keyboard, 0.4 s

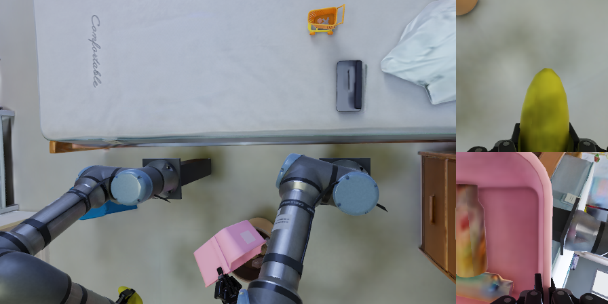R -279 982 -491, -50 37 78, -43 -89 15, 7. L -681 1008 -661, 0 100 0, -48 -1 -88, 46. Camera 1535, -25 97 -5, 97 25 0

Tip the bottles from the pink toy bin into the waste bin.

R> d11 f12 s15 i5 j5 x7 L> x40
